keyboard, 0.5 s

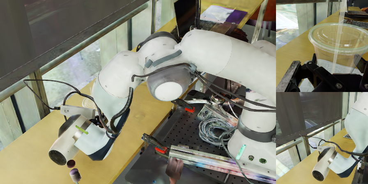R -180 870 968, 24 22 94, 97 -4 -24, 81. Camera 936, 0 62 78, 100 0 0

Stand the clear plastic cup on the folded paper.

> x1
